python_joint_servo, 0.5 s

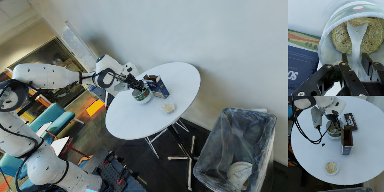R joints 1 10 -2 -123 1 152 -15, 637 -17 74, 30 -2 -95, -19 98 -7, 29. Camera 239 -762 519, 39 77 -50, 60 -63 -50
arm.servo_j([0.014, 0.177, -0.039, -2.152, 0.024, 2.647, -0.267])
arm.gripper.move(0.029)

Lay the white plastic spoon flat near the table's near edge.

arm.servo_j([0.001, 0.170, -0.024, -2.167, 0.025, 2.660, -0.268])
arm.gripper.move(0.030)
